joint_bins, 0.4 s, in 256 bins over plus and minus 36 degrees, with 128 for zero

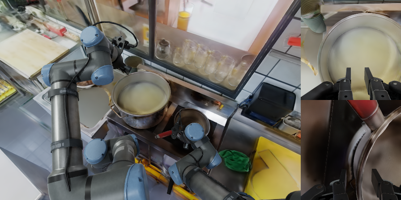R joints -27 -87 -140 -31 76 -41, 359 -45 85, 31 7 -95, 93 19 32, 40. L joints -45 -54 -111 -85 71 41, 369 371 414, 45 0 -89, 0 -100 0, 22. Camera -88 -62 1006, 50 31 -81, 53 -85 0

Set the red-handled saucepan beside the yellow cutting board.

127 125 128 131 128 127 117 128 128 128 128 128 128 63
